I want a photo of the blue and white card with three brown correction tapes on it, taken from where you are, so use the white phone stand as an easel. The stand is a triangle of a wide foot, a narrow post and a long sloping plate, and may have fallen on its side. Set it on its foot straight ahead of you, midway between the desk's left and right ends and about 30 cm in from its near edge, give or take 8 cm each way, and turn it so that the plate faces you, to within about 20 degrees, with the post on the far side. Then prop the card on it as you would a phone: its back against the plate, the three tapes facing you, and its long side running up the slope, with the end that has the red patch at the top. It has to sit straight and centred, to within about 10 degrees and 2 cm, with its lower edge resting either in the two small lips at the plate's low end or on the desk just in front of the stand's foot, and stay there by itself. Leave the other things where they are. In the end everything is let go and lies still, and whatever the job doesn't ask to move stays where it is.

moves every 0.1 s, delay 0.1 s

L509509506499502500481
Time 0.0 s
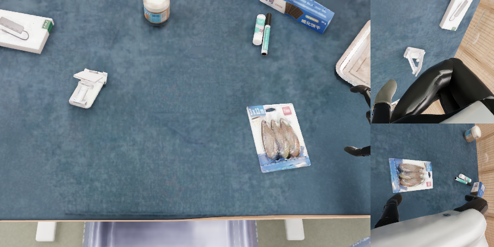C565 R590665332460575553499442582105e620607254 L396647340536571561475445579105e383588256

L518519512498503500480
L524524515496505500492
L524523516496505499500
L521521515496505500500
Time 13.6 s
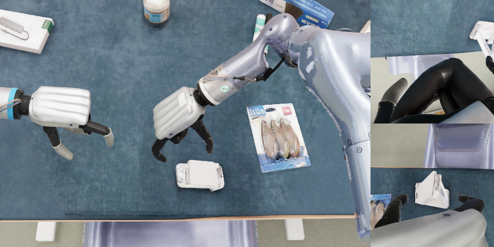C565 R509687322530585457404526485086e555591314 L460678321535583456594472521075e409609302

R498506497500496499500
R500506496
R501508495499498499500
R501508496
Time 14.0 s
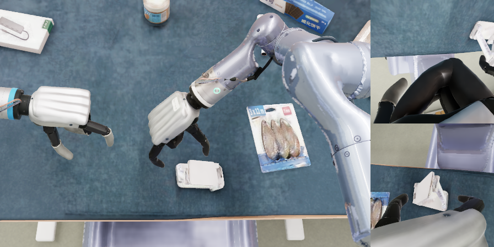C565 R508689320533584457406527480086e551595313 L460678321535583456594472521075e409609302

R500508496499498499500
R501506497
R501503498
hold
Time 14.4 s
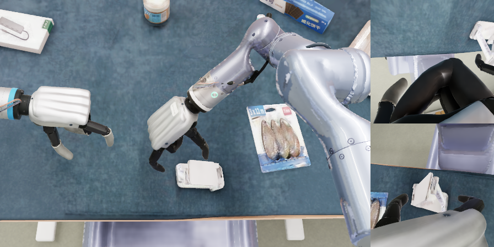C565 R508692319535583457407528478086e550598313 L460678321535583456594472521075e409609302

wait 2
R504507497
R506511495500501500500
R506511494
R504508495
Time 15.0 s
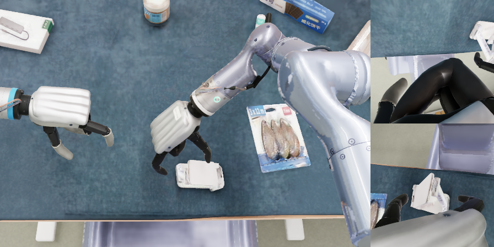C565 R510694318535583457407528478086e551599313 L460678321535583456594472521075e409609302

R503507497
R502507497
R502506497
R502506497
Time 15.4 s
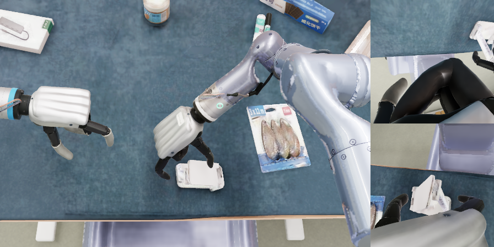C565 R511697317535583457406528478086e552600313 L460678321535583456594472521075e409609302

R502507496
R502505497
R501502498499500500460
R500501500500500500460
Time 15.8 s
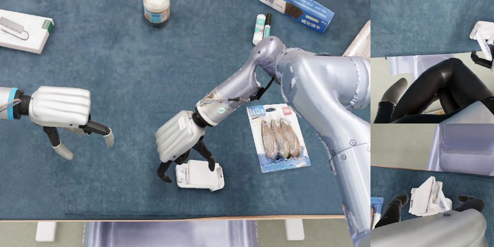C565 R512699316535583457406528478073e553601313 L460678321535583456594472521075e409609302

R499500500500500500460
R499500500500500500460
R499500500500500500463
R500500500500500500463
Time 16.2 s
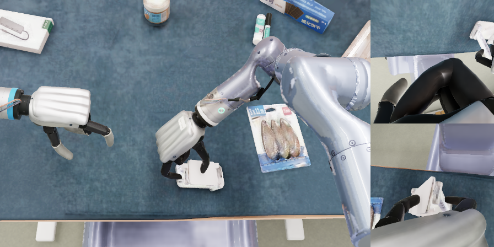C565 R512700316535583457406528478042e553602313 L460678321535583456594472521075e409609302

R500500500500500500463
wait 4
R500494500
R500489500
R499483506500504500490
R499481510500508500490
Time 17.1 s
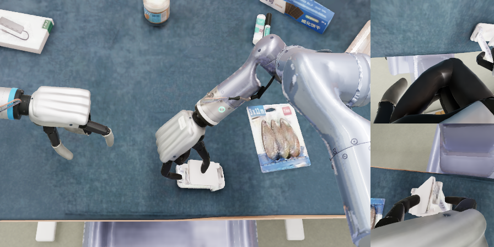C565 R512697315535583456406528479042e553599313 L460678321534583456594472521075e409609302

R499482516501513501490
R499484519501517501490
R499487521500519500490
R499489522500519500490
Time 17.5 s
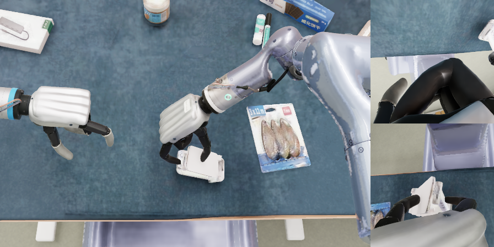C565 R512691321526583450404528497042e557591314 L460678321534583456594472521075e409609302

R499491523501519500490
R499492524501520500490
R499494524500520500490
R500495523500520500490
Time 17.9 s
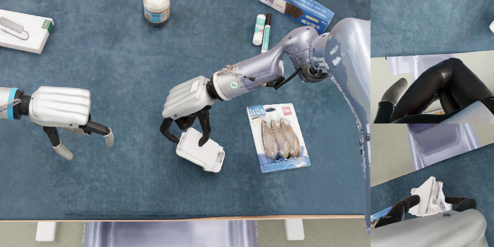C565 R511687330511583446407528523042e561586313 L460678321534583456594472521075e409609302

R500496523500519500490
R500497524500519500490
R499498524500519500490
R499499523500519500490
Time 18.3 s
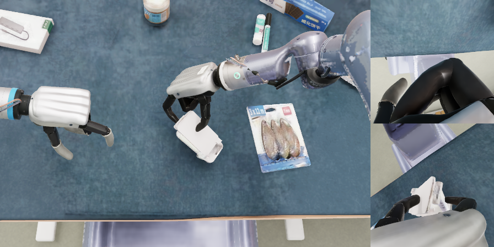C565 R510686339496583444417528548042e565583312 L460678321534583456594472521075e409609302

R499499523501519500490
R499500523500520500490
R499501523499520501490
R499502523500519501490
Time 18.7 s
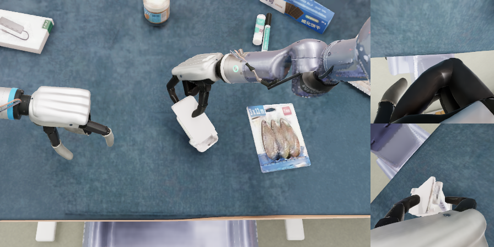C565 R509687349482583448433528569042e568583312 L460678321534583456594472521075e409609302

R499503522500520501490
R497504519498521501490
R495507516496522502490
R496509519499519501490
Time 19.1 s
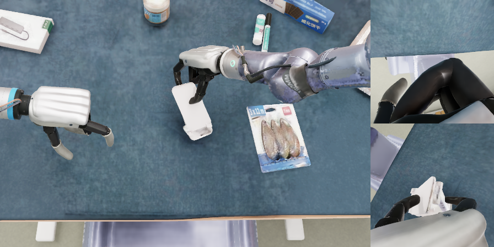C565 R509688358468584456455528585042e569585312 L460678321534583456594472521075e409609302

R498511518500517500490
R499512515500515500490
R499509509500509500490
R499509505501505499490
